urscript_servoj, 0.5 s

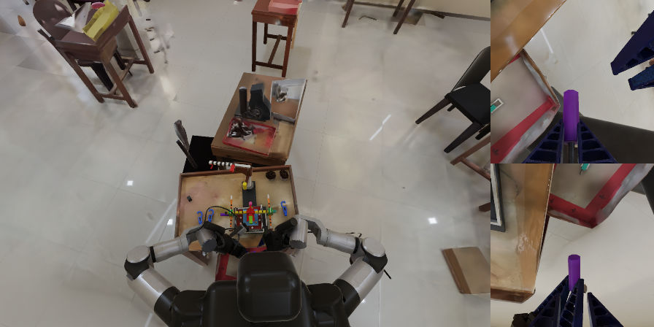R joints -49 -62 50 -129 -82 64 53, 239 -39 171, -6 47 -88, -96 -27 -8, 25. L joints -51 63 -68 -118 96 41 81, 229 12 129, -13 -70 -70, -60 -51 62, 13. Camera 51 19 1338, 50 -1 -87, -4 -100 -2
servoj([-0.8491, -1.0766, 0.8810, -2.2505, -1.4246, 1.1154, 0.9177]) # right
rq_move(193) # right
servoj([-0.8957, 1.1071, -1.1951, -2.0607, 1.6809, 0.7158, 1.4158]) # left
rq_move(222) # left

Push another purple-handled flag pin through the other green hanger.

servoj([-0.6395, -1.2622, 0.6545, -2.2109, -1.7197, 0.8615, 0.5098]) # right
rq_move(181) # right
servoj([-0.8685, 1.1030, -1.0420, -1.7994, 2.1477, 0.9179, 1.5475]) # left
rq_move(255) # left
